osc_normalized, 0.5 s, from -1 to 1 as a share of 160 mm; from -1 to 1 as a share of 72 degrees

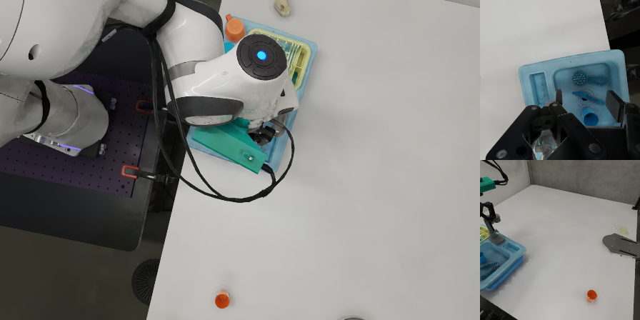R 409 34 272, -7 -18 -98, -95 30 1, 59. Camera 434 -72 1053, -1 6 -100, 98 20 0

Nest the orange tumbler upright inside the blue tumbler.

[0.104, -0.826, -0.178, -0.022, 0.011, -0.076, -0.51]
